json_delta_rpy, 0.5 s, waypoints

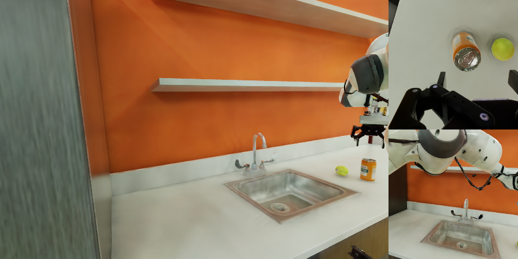R 445 -680 284, 11 -16 -98, 84 54 1, 88. Camera -45 454 522, 91 -39 -13, -40 -92 -4

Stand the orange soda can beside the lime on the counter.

{"arm": {"position": {"x": -6.5, "y": 4.2, "z": 0.7}, "rotation": {"roll": -0.2, "pitch": 1.1, "yaw": -0.2}}}
